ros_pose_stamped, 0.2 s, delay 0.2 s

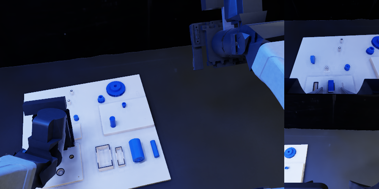R 337 -247 228, 74 2 -68, 2 -100 0, 74. L 315 158 44, 86 3 -51, 2 -100 -3, 36. Camera -122 5 725, 61 -11 -78, -18 -98 0
right_pose: {position: {x: 0.3366, y: -0.2473, z: 0.2278}, orientation: {x: -0.915, y: -0.009, z: -0.402, w: 0.007}}
right_gripper: {position: 0.0740}
left_pose: {position: {x: 0.3146, y: 0.1582, z: 0.0445}, orientation: {x: -0.869, y: 0.000, z: -0.494, w: 0.015}}
left_gripper: {position: 0.0360}

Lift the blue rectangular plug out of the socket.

right_pose: {position: {x: 0.3366, y: -0.2472, z: 0.2276}, orientation: {x: -0.916, y: -0.009, z: -0.401, w: 0.007}}
left_pose: {position: {x: 0.3188, y: 0.1595, z: 0.0379}, orientation: {x: -0.859, y: -0.020, z: -0.512, w: 0.009}}
left_gripper: {position: 0.0362}
